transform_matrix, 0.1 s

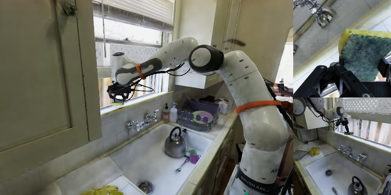R 787 60 308, 29 -20 -94, 64 77 3, 57. Camera 14 626 626, 65 -71 -29, -73 -68 3
matrix: -0.714 0.638 0.288 0.787 0.605 0.769 -0.204 0.060 -0.352 0.029 -0.936 0.308; gripper: 0.057

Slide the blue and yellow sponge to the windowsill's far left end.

matrix: -0.751 0.575 0.325 0.780 0.543 0.818 -0.190 0.109 -0.375 0.034 -0.926 0.313; gripper: 0.017
